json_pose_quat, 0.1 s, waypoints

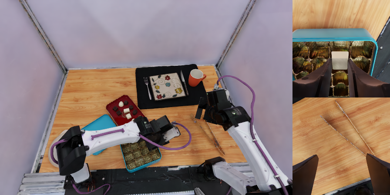R 229 -304 184, 55 -23 -80, -35 -94 3, 84. L 132 -31 94, 8 -33 -94, -96 -29 1, 26. Camera -99 23 874, 55 -3 -83, -5 -100 1
{"right": {"position": [0.229, -0.304, 0.184], "rotation": [0.071, 0.934, -0.165, 0.308], "gripper": 0.084}, "left": {"position": [0.132, -0.031, 0.094], "rotation": [0.108, 0.791, -0.587, 0.133], "gripper": 0.026}}

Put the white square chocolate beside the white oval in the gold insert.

{"left": {"position": [0.131, -0.030, 0.085], "rotation": [0.097, 0.795, -0.584, 0.132], "gripper": 0.013}}
